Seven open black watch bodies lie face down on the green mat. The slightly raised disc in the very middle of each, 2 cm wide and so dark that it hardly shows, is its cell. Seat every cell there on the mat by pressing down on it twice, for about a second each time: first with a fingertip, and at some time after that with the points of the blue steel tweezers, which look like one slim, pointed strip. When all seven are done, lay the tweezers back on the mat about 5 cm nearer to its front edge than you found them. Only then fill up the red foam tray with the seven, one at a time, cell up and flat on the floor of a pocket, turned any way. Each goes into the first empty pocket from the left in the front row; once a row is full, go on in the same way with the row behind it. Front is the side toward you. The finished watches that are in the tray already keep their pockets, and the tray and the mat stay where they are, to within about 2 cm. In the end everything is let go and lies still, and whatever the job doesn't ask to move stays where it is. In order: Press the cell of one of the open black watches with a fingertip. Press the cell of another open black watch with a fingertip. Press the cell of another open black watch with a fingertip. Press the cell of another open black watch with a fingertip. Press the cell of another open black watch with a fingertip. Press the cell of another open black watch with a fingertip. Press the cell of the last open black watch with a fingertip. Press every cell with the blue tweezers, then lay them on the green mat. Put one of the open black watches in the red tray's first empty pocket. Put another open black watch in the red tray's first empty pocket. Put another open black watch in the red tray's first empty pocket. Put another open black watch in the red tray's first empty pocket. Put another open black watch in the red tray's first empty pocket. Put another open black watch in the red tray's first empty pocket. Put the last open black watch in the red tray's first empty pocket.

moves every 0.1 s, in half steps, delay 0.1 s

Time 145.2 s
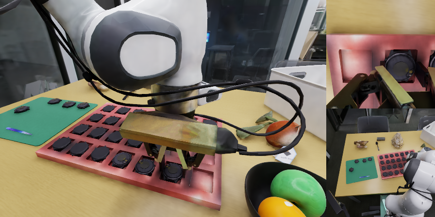C527 R504575318499600498406500533046e426435272

R496500501
R496496501
R496494501502500498514
R496494501502500498507
R496494501502500498507
R496494499
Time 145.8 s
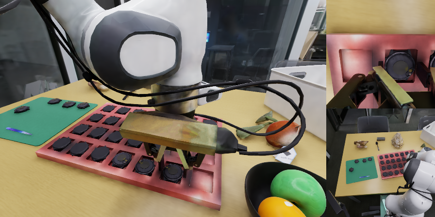C527 R504575318499600498406500533052e426435272

R494468499
R494440499
R475444521502484500507
R450456537500470502507
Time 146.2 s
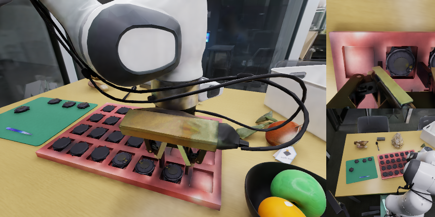C527 R505572319501600500405501533053e425435271

R430476552497464504505
R418492561497464504500
R416498565495466503500
R437498543495476503500
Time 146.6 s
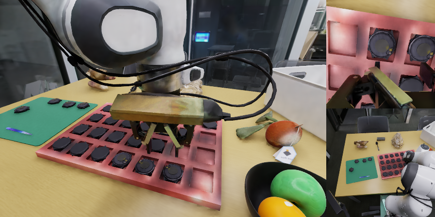C527 R497568327501600501401501517060e420433269

R441496544496476501500
R441494546496474501500
R433494555498472502500
R445494543498478502500
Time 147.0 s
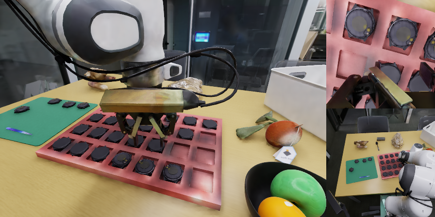C527 R488569336500600501400500505059e419433270

R443494544498476502500
R441494548498474502500
R433494557498472502500
R445494547498478502500
